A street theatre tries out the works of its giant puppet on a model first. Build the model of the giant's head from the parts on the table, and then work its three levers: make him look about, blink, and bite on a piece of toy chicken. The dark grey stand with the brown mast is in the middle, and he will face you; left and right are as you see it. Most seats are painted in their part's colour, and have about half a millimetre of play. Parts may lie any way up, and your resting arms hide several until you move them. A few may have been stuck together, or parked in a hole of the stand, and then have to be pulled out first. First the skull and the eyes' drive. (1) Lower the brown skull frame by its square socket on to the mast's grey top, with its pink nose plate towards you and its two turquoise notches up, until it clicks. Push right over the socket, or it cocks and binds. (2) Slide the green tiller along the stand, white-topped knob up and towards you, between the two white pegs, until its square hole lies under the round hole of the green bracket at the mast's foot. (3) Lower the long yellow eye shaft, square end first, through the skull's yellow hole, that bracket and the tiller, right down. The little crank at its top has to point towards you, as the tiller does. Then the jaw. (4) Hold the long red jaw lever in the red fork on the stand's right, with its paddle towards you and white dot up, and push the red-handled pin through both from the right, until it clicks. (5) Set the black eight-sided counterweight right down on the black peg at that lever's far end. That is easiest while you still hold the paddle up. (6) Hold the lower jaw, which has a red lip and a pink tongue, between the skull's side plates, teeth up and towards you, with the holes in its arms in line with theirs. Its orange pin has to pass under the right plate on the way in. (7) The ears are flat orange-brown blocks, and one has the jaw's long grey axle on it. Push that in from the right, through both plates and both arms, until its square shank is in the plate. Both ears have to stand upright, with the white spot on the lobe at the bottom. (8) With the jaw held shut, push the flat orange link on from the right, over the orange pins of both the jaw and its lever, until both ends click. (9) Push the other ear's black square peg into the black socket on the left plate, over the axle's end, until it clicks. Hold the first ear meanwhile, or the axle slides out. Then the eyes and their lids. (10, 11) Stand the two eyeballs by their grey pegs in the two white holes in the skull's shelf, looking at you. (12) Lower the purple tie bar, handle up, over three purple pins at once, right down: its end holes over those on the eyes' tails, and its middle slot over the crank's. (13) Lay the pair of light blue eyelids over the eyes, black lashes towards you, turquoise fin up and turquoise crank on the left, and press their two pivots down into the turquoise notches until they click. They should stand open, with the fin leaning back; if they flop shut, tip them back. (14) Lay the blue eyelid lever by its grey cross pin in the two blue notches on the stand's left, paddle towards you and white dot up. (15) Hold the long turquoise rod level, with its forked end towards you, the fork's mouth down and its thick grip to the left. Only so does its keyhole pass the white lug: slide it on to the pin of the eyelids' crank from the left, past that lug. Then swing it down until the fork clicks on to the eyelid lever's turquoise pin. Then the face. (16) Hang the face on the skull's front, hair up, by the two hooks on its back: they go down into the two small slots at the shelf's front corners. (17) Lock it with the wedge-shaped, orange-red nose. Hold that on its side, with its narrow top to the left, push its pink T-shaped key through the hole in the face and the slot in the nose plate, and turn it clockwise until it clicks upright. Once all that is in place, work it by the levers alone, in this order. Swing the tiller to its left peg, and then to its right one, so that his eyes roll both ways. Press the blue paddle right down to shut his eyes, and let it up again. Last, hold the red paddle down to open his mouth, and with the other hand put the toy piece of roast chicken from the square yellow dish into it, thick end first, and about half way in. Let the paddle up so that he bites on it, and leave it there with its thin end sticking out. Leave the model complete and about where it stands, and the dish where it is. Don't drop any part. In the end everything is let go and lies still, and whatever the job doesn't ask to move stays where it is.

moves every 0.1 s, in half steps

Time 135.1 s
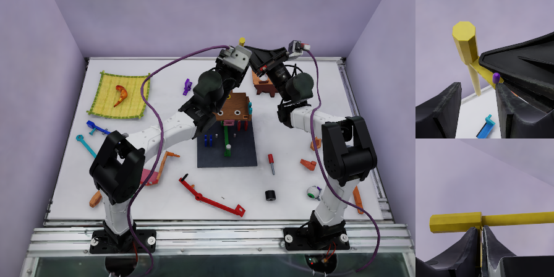C561 R526653417445457571495587549005 L521655410545482588589521459032

R471504479502486493496 L489430510517496488500
R471506479502486493496 L489432510517496488500
R471506479502486493496 L489430510517496488500
R470506477502484493496 L488432508517498488500
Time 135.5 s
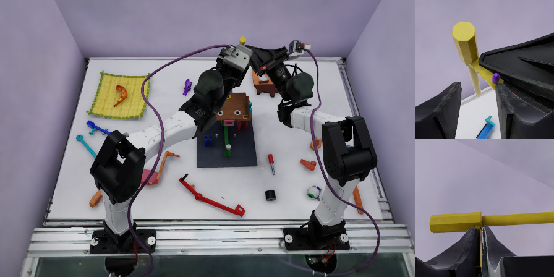C561 R526653417446456572495587549005 L521654411545482587589521459032

R468508475502484493496 L487434507515498488500
R468508475502484493496 L487436507516498486500
R468508475502484493496 L486436507516496486500
R468508475502484493496 L485438505514496486500
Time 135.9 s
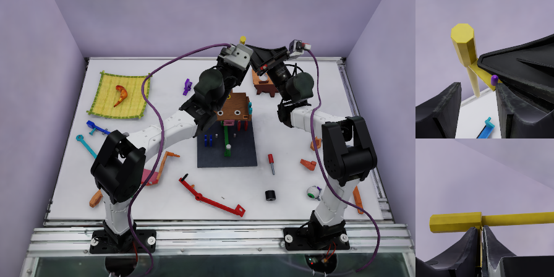C561 R526652417446456572495587549005 L522654411545481587589521458032

R468512475502484493496 L485442505515496488500
R468514475501484491496 L484444504515496488500
R468514475499484492496 L484444504515496488500
R468514475499482492496 L484446504513496489500
R468514475499482492496 L484446504512496487500
R468514475499482492496 L484446504512496487500
R468516475499482492496 L484446504512496487500
R468516475499482492496 L482448504512496487500
R468516475499482492496 L484448504512496487500
R468516475499484492496 L484448504512496487500
R468516475499484492496 L485470493508498493500
R468516475499482492496 L486488484505498496500
R468516475499482492496 L486502478502498499500
R468516475499482492496 L486502478
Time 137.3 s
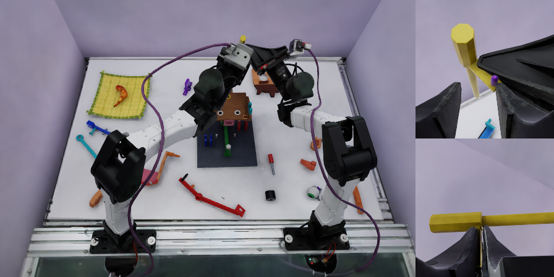C561 R526652417446455571495586550005 L522653411545481587589521459032

R468516475499484492496 L480506467
R471514479500486494496 L478506461
R476514481500488494496 L478506457
R485512486499492496496 L481506460
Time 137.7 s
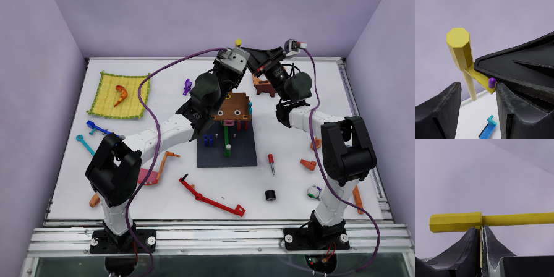C561 R522653414440456567493586550005 L519654408545480587589521459032

R496510495 L485508465
R502510499 L484508467498500501500
R506508504 L486508467
R509506507 L485508465
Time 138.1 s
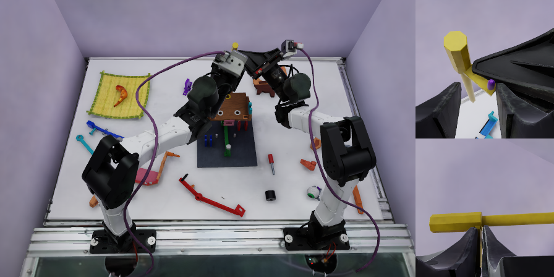C561 R520654413437458565493587550005 L518655406545481587589522459032

R512500509499506503496 L486506462
R515498512499508503496 L488504466
R517494513499508503496 L492506471
R518492515501510504496 L497516474
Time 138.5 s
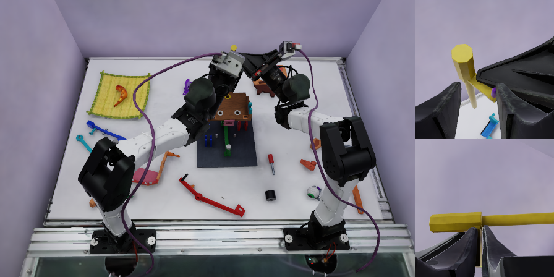C561 R519655412435459564493587549005 L517652405545478587589521460032

R515492514501508504496 L498522477
R513492512501508504496 L496522478
R512492510501508504496 L496522478495500504500
R510492509501506502496 L500522481495500504500
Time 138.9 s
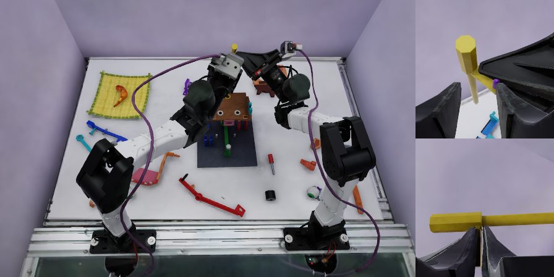C561 R520655413437458566493587549005 L515653403544478587589521460032

R506494506 L503520486495502504500
R503496503 L508518493495502504500
R500496500 L506518498
R497496499 L503512501
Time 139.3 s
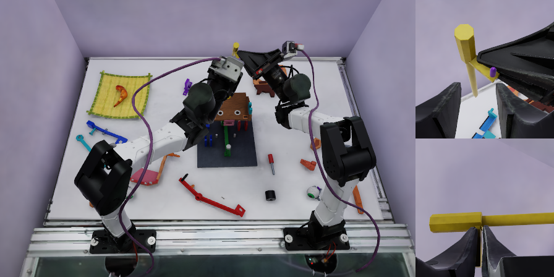C561 R521654413438458567493587549005 L516654402544479587589521460032

R497496499 L503512501
R497496499 L503512501
R497496499 L503510501
R497496499 L503510501
R497496499 L503508501
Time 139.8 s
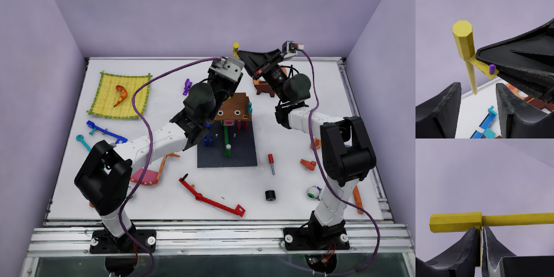C561 R521655413438458567493587549005 L516654402544480587589521460032

R497496499 L503504501
R497496499
R497496499
hold
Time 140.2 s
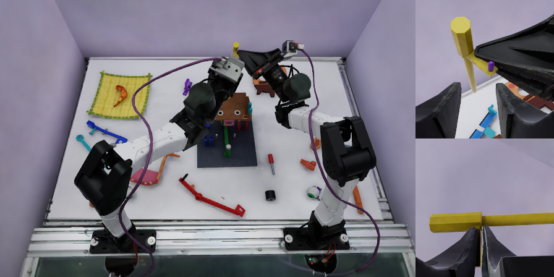C561 R521654413438458566494587549005 L516655402544481588589521460032

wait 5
L494486502503498497500
L491474503505496496500
L489464504508494493500
L487454505510494492500
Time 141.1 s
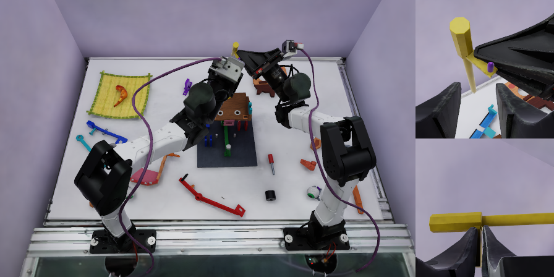C561 R521654413438458566494587549005 L516655402544481588589521460032

L487454505510494492500
L489454504510494492500
L489454504510496492500
L491454503510496492500
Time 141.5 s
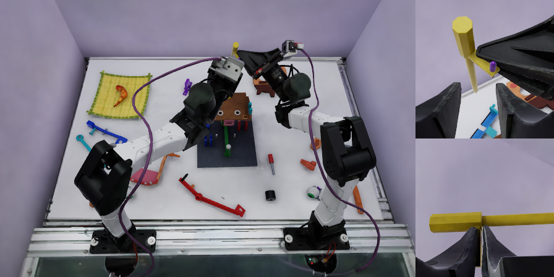C561 R521654413438458566494587549005 L515655402543481588589521461032

L491454503510496492500
L491454503510496492500
L492458501508496493500
L492468501506498494500
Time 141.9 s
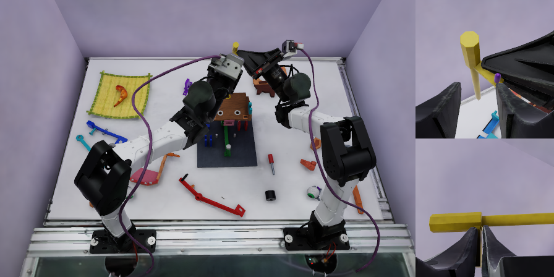C561 R521654413438458566494587549005 L515651402542477588590521462032

L494482500
L496492499
L499494498
L499496498
L499494498
L499496498
L499496498
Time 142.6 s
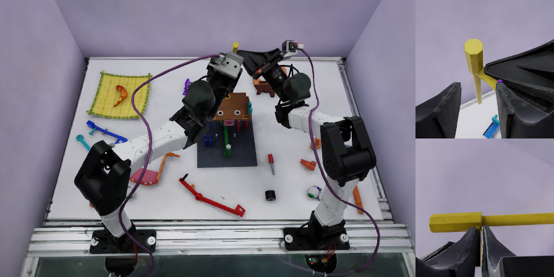C561 R521654413438458566494587549005 L515650402542476588591520462032

hold
hold
hold
L502504499
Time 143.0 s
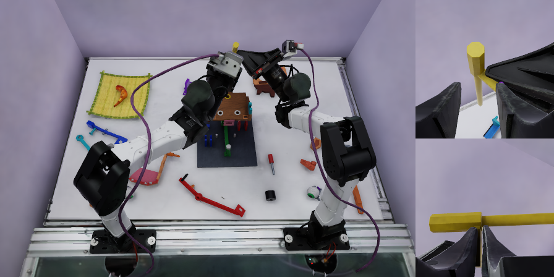C561 R521654413438458566494587549005 L515649402542475588591520463032

L502504499
L502506499
L500504500
L500504500
L501506502
L500504500
L506502517
L511498530497498503500
L511498532
L514510538495496504500
L515536541492498507500
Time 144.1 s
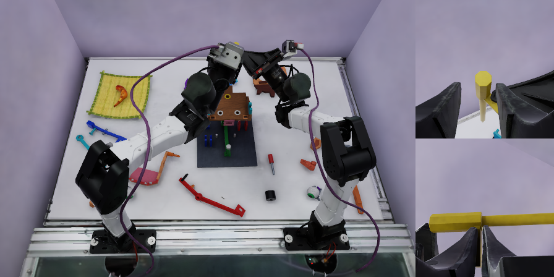C561 R521654413438458566494587549005 L515642404540472587591518464032

L514546538491498510500
L513542536492498507500
L511536532494500506500
L514526533495500504500
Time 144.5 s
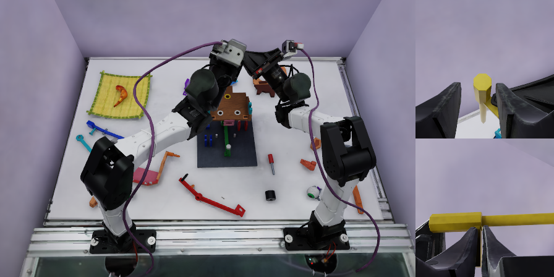C561 R521654413438458566494587549005 L516643407540473588592519464032

L514526533495500504500
L516528533493500505500
L516532533494500506500
L514534527494502506500
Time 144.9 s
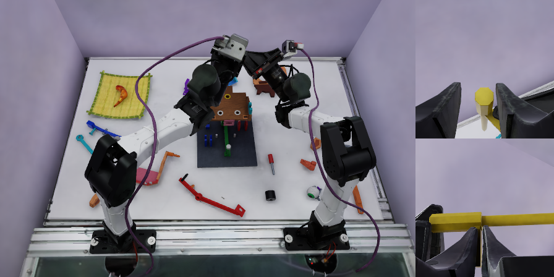C561 R521654413438458566494587549005 L517641409539473588592519465032

L511538524494502506500
L509538520494502506500
L511536517493502505500
L512538517493502505500
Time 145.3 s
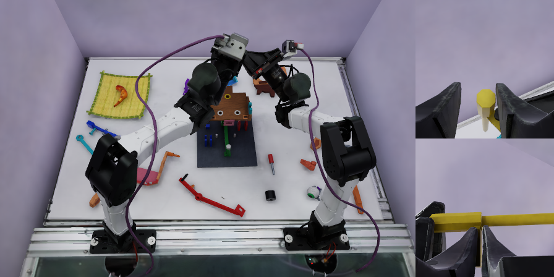C561 R521654413438458566494587549005 L517642410539473588592519465032

L512536517495502504500
L510534516495502504500
L505524509
L501506502
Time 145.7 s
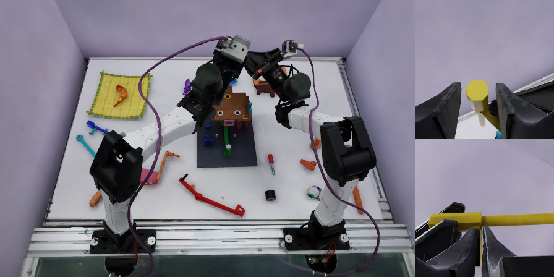C561 R521654413438458566494587549005 L519647412540477589591521464032

L499496496
L499494496
L499494496
L499494496
L499496496
L499496496
L499496496
L499496496
L499496498
L499496498
L499496498
L497496499
L499496498
L499496498
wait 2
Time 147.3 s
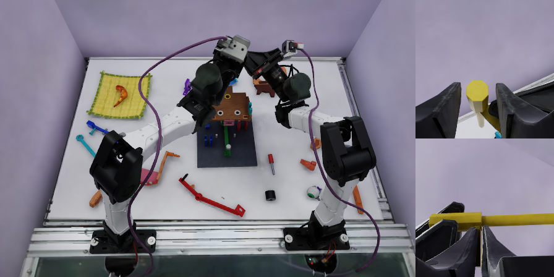C561 R521654413438458566494587549005 L519646412540476588591520464032

L497498499500498500468
L497498499500498500468
L497498499500500500479
L497500499500500500486
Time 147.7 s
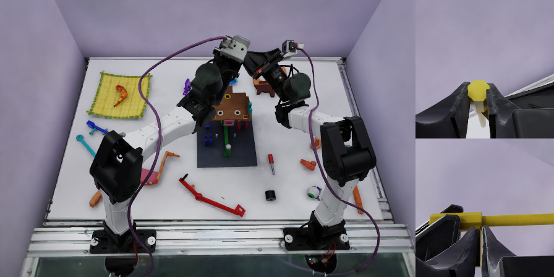C561 R521654413438458566494587549005 L518646413540476589591520464016

L497500499500500500486
L499500498500500500486
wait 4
R500500500500500500514
R500500500500500500513
R500500500500500500512
hold
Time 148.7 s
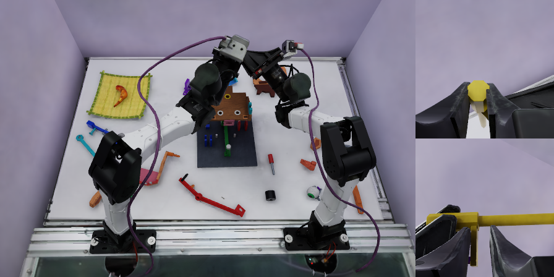C561 R521654413438458566494587549017 L518646412540476588591520464016

L503504501
L503506503
L503506503
L503506503
L503506503
L503506503
L503506503
L503504503
L503504503
L503504503
L501504504
L503504501
L503504501
L503504501
L501504504
L501504504
hold
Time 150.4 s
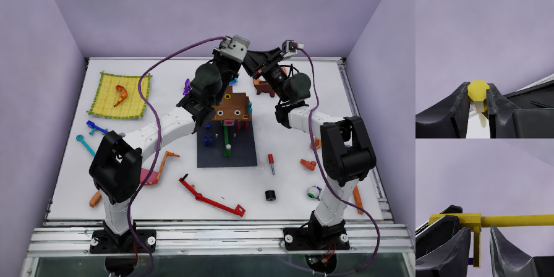C561 R521654413438458566494587549017 L518646412540476589591520464016

hold
L499494498
L499494498
L499494498
L497494499
L497494499
L497494499
L499494498
L499496498
L499494498
L499496498
R503500497 L499496498
R506502494 L498496501
R509502490 L498496501
R510504488 L498496501
R513506483 L499496498
